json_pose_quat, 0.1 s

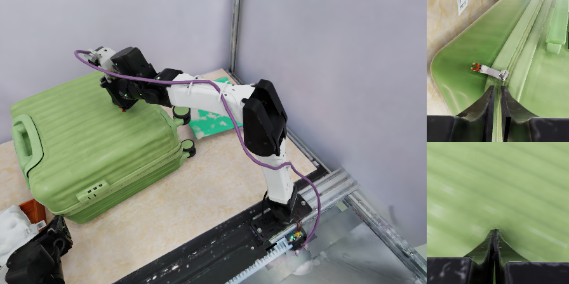R 487 10 269, 77 50 -41, 54 -84 0, 0. L 270 276 124, 92 17 -36, 36 7 93, 7. Camera -114 3 753, 52 -29 -80, -49 -87 0
{"right": {"position": [0.487, 0.010, 0.269], "rotation": [0.153, -0.805, -0.239, -0.521], "gripper": 0.000}, "left": {"position": [0.270, 0.276, 0.124], "rotation": [0.363, 0.526, 0.636, 0.433], "gripper": 0.007}}

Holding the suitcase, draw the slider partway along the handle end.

{"right": {"position": [0.484, 0.009, 0.254], "rotation": [0.148, -0.818, -0.242, -0.500]}, "left": {"position": [0.275, 0.279, 0.127], "rotation": [0.367, 0.527, 0.630, 0.436]}}
